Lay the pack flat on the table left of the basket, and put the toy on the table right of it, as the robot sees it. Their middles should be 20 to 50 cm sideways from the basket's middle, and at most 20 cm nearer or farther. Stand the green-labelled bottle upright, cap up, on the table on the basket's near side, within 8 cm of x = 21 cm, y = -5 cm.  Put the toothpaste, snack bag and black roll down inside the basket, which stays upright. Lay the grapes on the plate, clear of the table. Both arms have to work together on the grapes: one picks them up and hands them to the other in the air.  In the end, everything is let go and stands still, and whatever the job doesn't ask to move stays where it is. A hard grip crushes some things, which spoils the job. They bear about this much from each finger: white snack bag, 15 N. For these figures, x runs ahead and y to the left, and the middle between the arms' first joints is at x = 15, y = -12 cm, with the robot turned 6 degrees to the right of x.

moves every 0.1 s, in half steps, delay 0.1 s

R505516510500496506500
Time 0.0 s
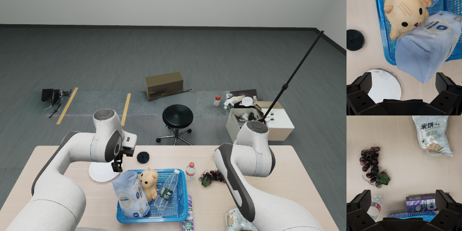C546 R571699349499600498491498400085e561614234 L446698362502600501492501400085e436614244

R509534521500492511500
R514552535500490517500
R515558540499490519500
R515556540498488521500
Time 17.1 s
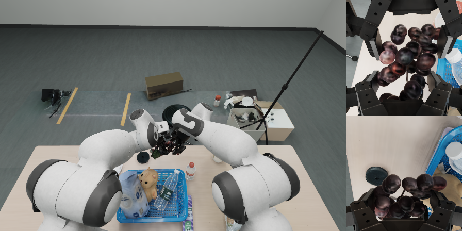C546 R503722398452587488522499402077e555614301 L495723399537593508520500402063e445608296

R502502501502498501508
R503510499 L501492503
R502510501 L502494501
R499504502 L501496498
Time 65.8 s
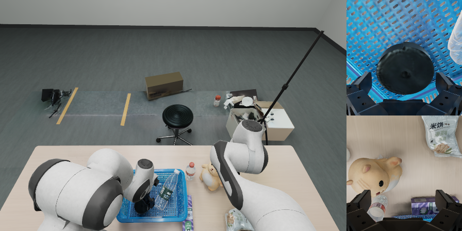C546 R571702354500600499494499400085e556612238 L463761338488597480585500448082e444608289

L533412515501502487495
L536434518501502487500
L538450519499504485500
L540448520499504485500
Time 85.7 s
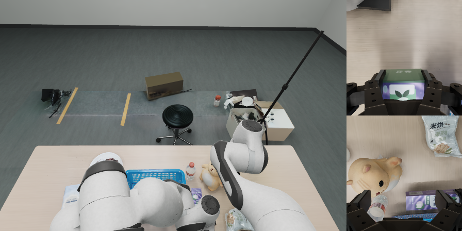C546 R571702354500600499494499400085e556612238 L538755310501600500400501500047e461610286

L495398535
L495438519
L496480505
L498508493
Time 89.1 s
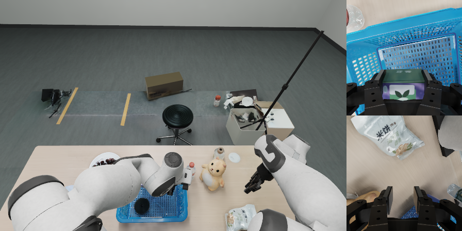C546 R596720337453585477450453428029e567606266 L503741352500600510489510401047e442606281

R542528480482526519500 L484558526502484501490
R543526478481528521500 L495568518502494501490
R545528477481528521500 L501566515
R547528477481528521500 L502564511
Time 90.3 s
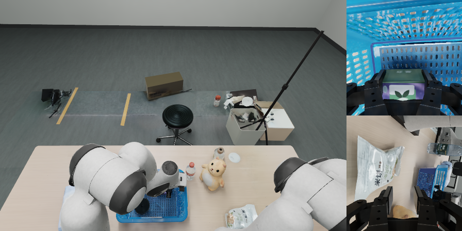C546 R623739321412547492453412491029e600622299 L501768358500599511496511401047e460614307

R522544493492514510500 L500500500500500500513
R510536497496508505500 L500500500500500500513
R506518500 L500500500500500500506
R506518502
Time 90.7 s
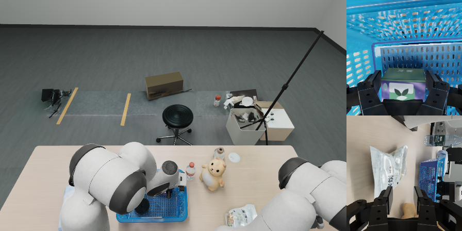C546 R626746319410543496457410498029e608630304 L501768358500599511496511401060e460614307

R501520503
R499526502499502502500
R500522500
R502518501
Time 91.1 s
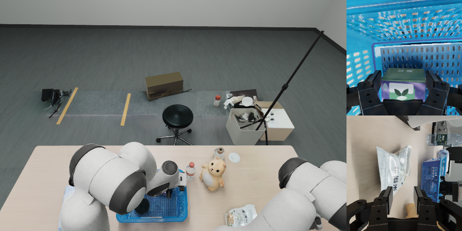C546 R626750319409542497458409499029e610632305 L501768358500599511496511401060e460614307

R501516503
R501518503
R502518501
R502510501
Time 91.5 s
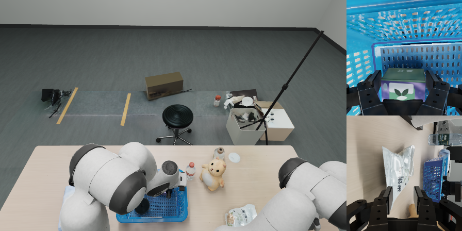C546 R626753319409542497458409499029e611634306 L501768358500599511496511401060e460614307

R501504503
hold
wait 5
R494516500 L500470496
R489530500 L500440494
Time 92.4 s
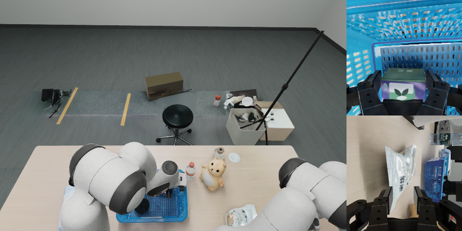C546 R626754319409542497458409499029e612635307 L501767358500599511496511401060e458613305

R490530498 L498440493
R492526499 L497446492
R491526501500498500500 L499448491
R487534501 L499428491
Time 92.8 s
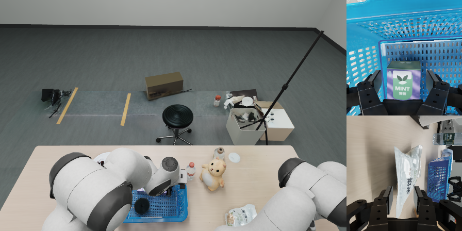C546 R624760319409542497458409499029e613637309 L501755357500599511496511401060e451609294

R487528499 L497444492
R487516499 L490454492497500501525
R483506500 L484450496497500501525
R479508498 L482436497500500500522
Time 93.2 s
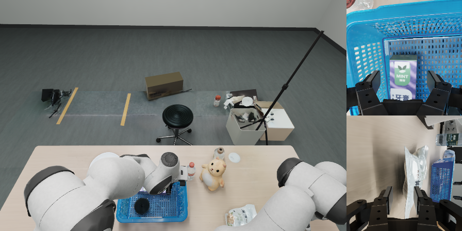C546 R621764319409542496458409499029e613639310 L499743356500600510496510401071e443607282

R473508498 L465444497500498500514
R470506499 L450464496497498501506
R464504499 L437470502
R464506499 L434470505498498499500
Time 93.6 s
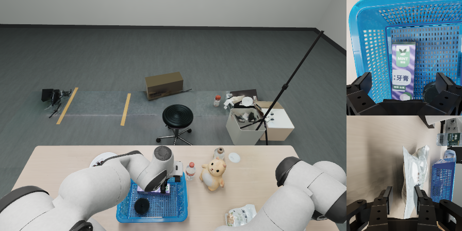C546 R615766319409541496459409499029e612638311 L491733356500600509497509400085e434607271

R479502498 L430476503
R494500500 L431476506497498501500
R498490499500500504485 L434474505
R494486500499500513485 L435474503497500501500
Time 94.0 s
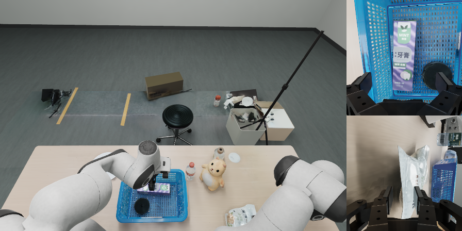C546 R612766319409541496459409499025e612638311 L477728357500600507498507400085e427609262

R490480498500498522489 L430476503497498501500
R492482499500498523500 L430474503
R490480498500498523500 L432474504497498501500
R490476498498500523500 L433476502
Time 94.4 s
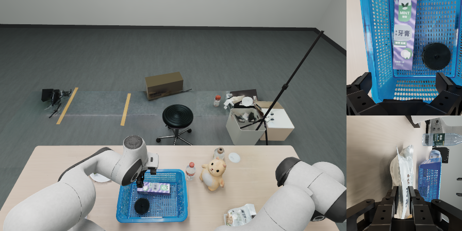C546 R610763319404528496472404499014e614641311 L465724357500600506499506400085e423611255

R494484498499500513494 L429476505
R501494498499500504494 L431474506499498502500
R500494500 L432472504497498501500
R496492499 L431474506497498503500
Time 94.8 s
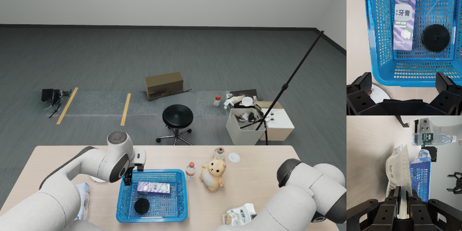C546 R609760319402521496479402500009e616643311 L450718358501600504501504400085e421614247

R496492499 L429474505
R497492497 L430474503497498501500
R496484499501498503500 L431472501
R494478498500498506500 L430472503497498501500
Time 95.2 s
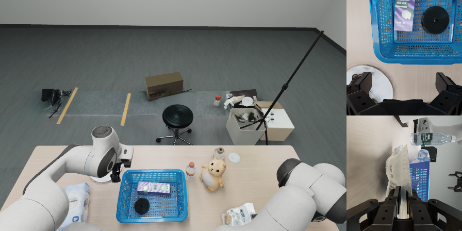C546 R608759319402520496480402499009e616643311 L436713359501600502502502400085e421616244

R494468498498498510500 L432474504
R494462498498500512500 L432476504497498503500
R501442498500500504500 L456484502
R505434498 L484494502
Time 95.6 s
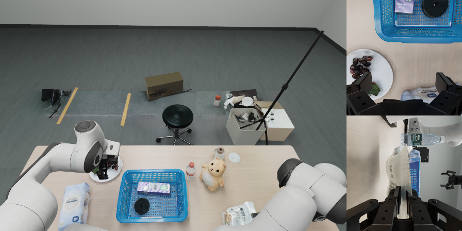C546 R607752319401514496486401500009e615640310 L424709359501600501503501400085e422616243

R505440498
R501456496499498497500
R501472496500498496500 L496500500
R501468498 L496500500
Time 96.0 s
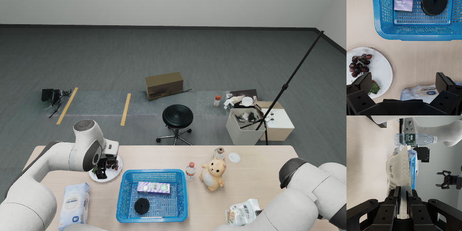C546 R609742319401517496483401499009e611633306 L425709359500600500503500400085e422616243

R503470499500500496500
R501478496
R500484496
R499482497499500497500
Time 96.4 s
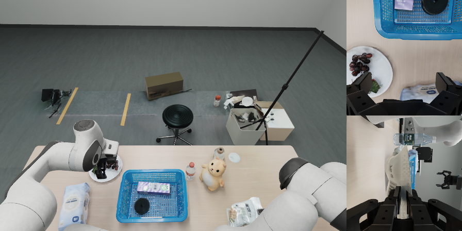C546 R609738319402519496481402499009e608630303 L424709359500600500503500400085e422616243

R501482498
R501482496
R500486496499498497500
R499492497
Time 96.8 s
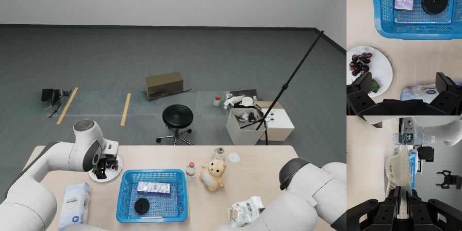C546 R610735319402520496480402499009e607628302 L424709359500600500503500400085e422616243

R498496499
hold
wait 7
R484490507500496500500
R469480514501492496500
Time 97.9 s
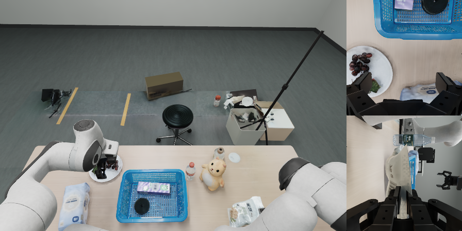C546 R609734319402521495479402499008e604626301 L424709359500600500503500400085e422616243

R451470522502486494500
R445466526501486492500
R444470523501486492500
R446474522504488491500
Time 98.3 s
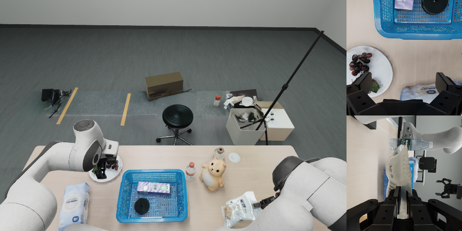C546 R598728324404525485476403495008e596620299 L424709359500600500503500400085e422616243

R443474519503488493500
R440476517501486492500
R437484514501486492500
R435488513501486492500
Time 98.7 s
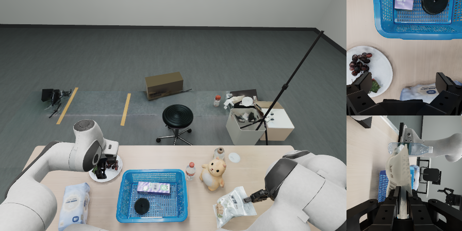C546 R586723328408530475471405491008e587614294 L424709359500600500503500400085e422616243

R435488507503488493500
R435490507503488493500
R433490506503488493500
R433492508503488493500
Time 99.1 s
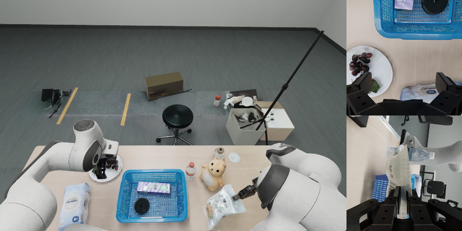C546 R572720328413535466468406486008e579611289 L424709359500600500503500400085e422616243

R433492508503488493500
R433492508502488490500
R433492506501488492500
R433490506503488493500
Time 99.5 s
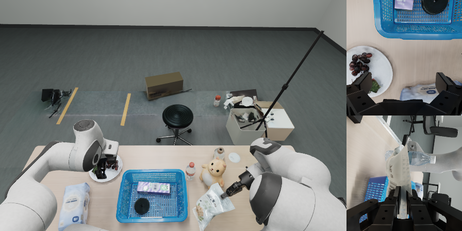C546 R559718330419540457465408481008e573608283 L424709359500600500503500400085e422616243

R433492506503492493500
R434492509504494491500
R433492508504500491500
R433494508502504490500
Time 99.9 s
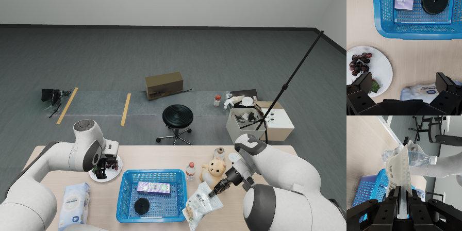C546 R545717331424545454461411477008e568607277 L424709359500600500503500400085e422616243

R433496508504512491500
R431498508504518491500
R431498508504524489500
R431498506504524489500
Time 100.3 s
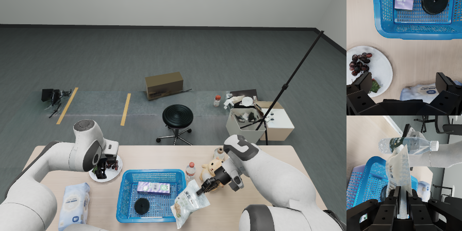C546 R531716333422551463453414480008e563606267 L424709359500600500503500400085e422616243

R431498508504524489500
R430500509502524488500
R432500510502524488500
R432498510504524489500
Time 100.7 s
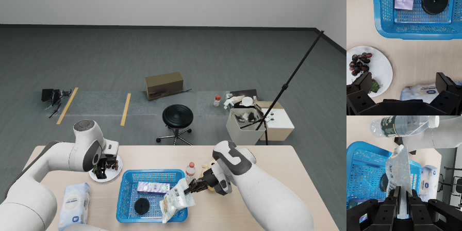C546 R516715334422558477444419487008e559608253 L424709359500600500503500400085e422616243

R433498508504524489500
R433500508504524489500
R433508508504522489500
R434514509504520489500
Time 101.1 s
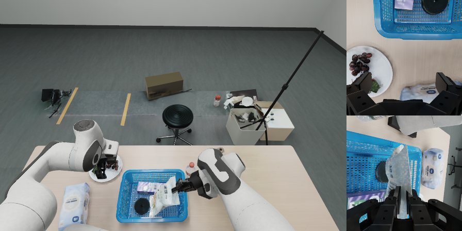C546 R502715336424564491436423494008e556611242 L424709359500600500503500400085e422616243

R438526510503514486500
R440530511503512486500
R446540513501508487500
R450548513500504489500
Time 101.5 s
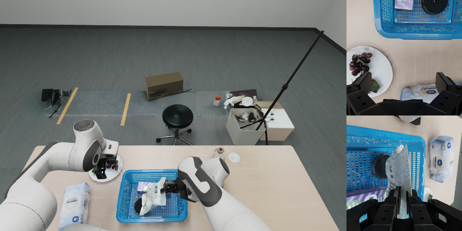C546 R490721337430571497429430498008e555610244 L424709359500600500503500400085e422616243

R458552514500502489500
R463550513502502490500
R475544510501502492500
R483540506
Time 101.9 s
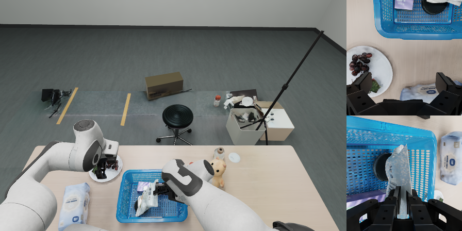C546 R482732338435576497424435498008e552608257 L424709359500600500503500400085e422616243

R493538508
R498542506
R504538506
R507534505
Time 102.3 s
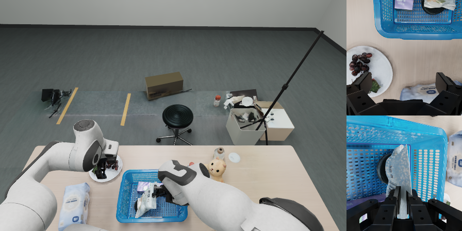C546 R482740338435576497424435498008e551607268 L424709359500600500503500400085e422616243

R507530505503502499513
R507532503501502498513
R507532503500500500510
R509534505
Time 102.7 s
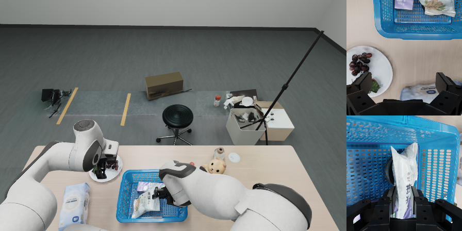C546 R483746338436577497423436498022e550608277 L424709359500600500503500400085e422616243

R510534506
R509534504
R503518503
R505516504503502499518
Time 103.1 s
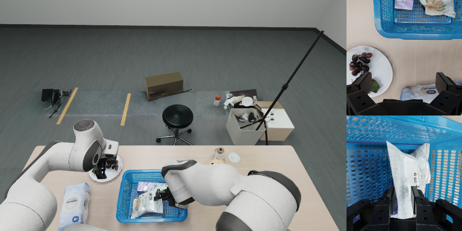C546 R485753338435576497424435498022e550609285 L424709359500600500503500400085e422616243

R505516504503502499518
R506522500500502500514
R503514503
R503510508
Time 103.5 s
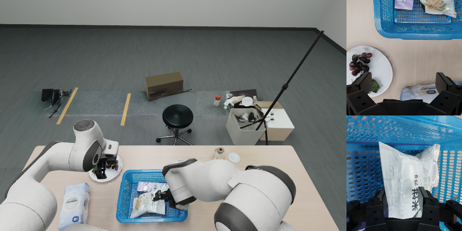C546 R486756338435576497424435498040e550610289 L424709359500600500503500400085e422616243

R503510503
R504516500
R506516502
R504512506
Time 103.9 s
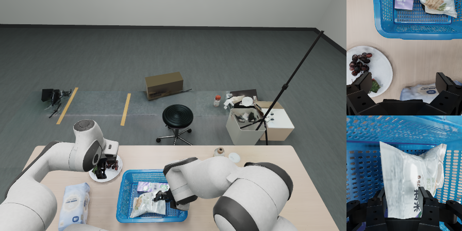C546 R487758338435576497424435498040e551611292 L424709359500600500503500400085e422616243

R502506505
hold
hold
hold
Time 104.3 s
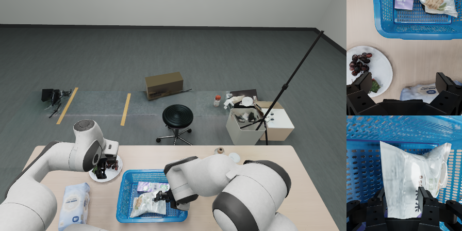C546 R487759339435576497424435498040e551612294 L424709359500600500503500400085e422616243

hold
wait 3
R509488499
R519478501
R529462498
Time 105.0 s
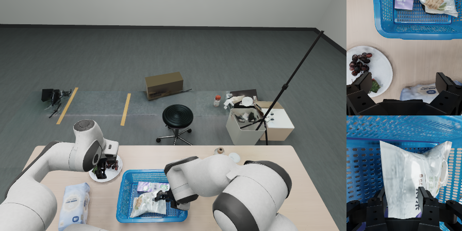C546 R489757340436576499424436498040e551610290 L424709359500600500503500400085e422616243

R532456495
R532442495
R531432497
R531408497498500499540
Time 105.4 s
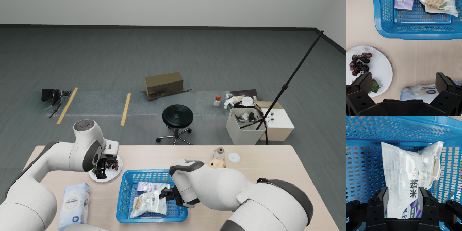C546 R495746340435576499424435498040e552608271 L424709359500600500503500400085e422616243

R530392494498500499540
R533384493498498499540
R537388493498498499531
R527438496496500499522
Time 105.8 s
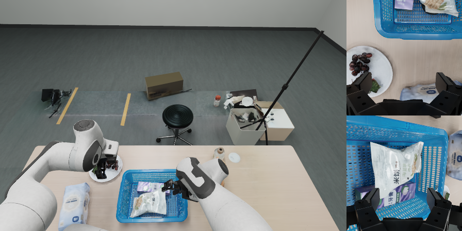C546 R501723340436577499424436497072e553610246 L424709359500600500503500400085e422616243

R510484495496500500512
R498514493
R500506500
hold
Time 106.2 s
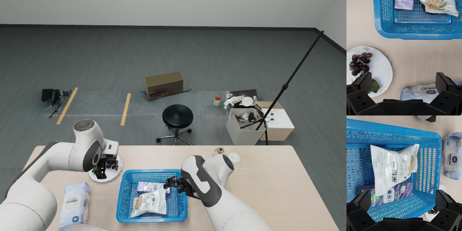C546 R502721340436576498424435498085e553612240 L424709359500600500503500400085e422616243

hold
hold
hold
hold
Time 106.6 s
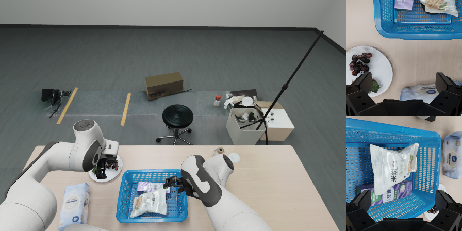C546 R502721339435576498424435498085e554612240 L424709359500600500503500400085e422616243

hold
hold
hold
hold
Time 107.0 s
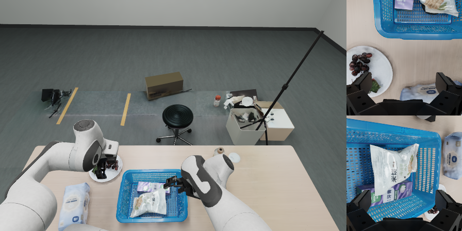C546 R502721339435576498424435498085e554612240 L424709359500600500503500400085e422616243

hold
hold
hold
hold
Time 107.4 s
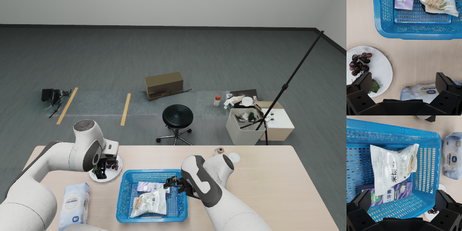C546 R502721339435576498424435498085e554612240 L424709359500600500503500400085e422616243

hold
hold
hold
hold
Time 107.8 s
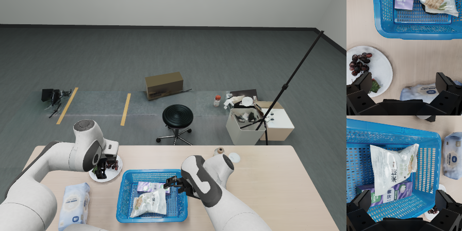C546 R502721339435576498424435498085e554612240 L424709359500600500503500400085e422616243

done
